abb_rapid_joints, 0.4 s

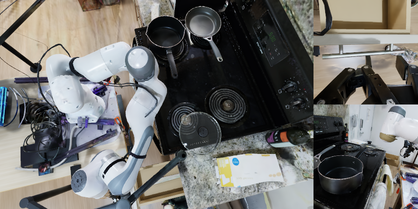R joints 8 78 -81 -146 114 106 38, 92 -484 6, 22 -31 -92, -4 -95 31, 44. Camera 287 -370 961, 7 28 -96, 97 -25 0
MoveAbsJ [8.4,77.9,-80.7,-146.5,114.2,106.0,38.4], vmax, fine, tool0;
g_MoveTo 43.9;

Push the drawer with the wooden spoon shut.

MoveAbsJ [-0.3,79.9,-74.9,-143.1,114.7,105.7,32.6], vmax, fine, tool0;
g_MoveTo 44.1;
